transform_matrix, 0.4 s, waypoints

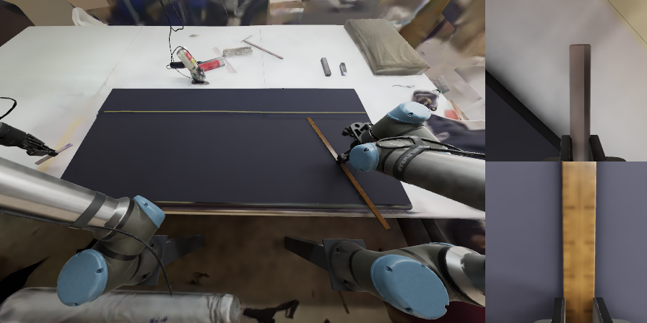R 413 -467 45, 0 0 -100, 33 -94 0, 23. L 422 918 83, 1 0 -100, 69 72 0, 14. Camera 122 1 650, 43 2 -91, 2 -100 -1
right matrix: 0.944 0.329 -0.004 0.413 0.329 -0.944 -0.003 -0.467 -0.004 0.001 -1.000 0.045; gripper: 0.023
left matrix: -0.723 0.691 0.005 0.422 0.691 0.723 -0.003 0.918 -0.006 0.001 -1.000 0.083; gripper: 0.014

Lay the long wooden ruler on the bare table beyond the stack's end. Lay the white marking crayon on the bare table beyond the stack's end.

right matrix: 0.940 0.342 -0.002 0.386 0.342 -0.940 -0.002 -0.536 -0.003 0.001 -1.000 0.080; gripper: 0.000
left matrix: -0.724 0.690 0.004 0.438 0.690 0.724 -0.004 0.994 -0.006 0.000 -1.000 0.064; gripper: 0.000
